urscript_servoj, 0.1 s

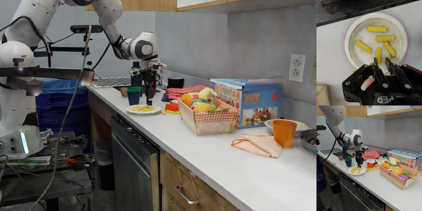R joints 10 29 14 -109 -10 137 39, 579 250 45, -1 0 -100, 16 99 0, 27. Camera 90 -1118 372, 36 91 -23, 93 -37 0
servoj([0.1814, 0.5016, 0.2370, -1.8970, -0.1819, 2.3843, 0.6785])
rq_move(176)

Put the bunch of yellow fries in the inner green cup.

servoj([0.1872, 0.5317, 0.2299, -1.8996, -0.1919, 2.4162, 0.6858])
rq_move(178)
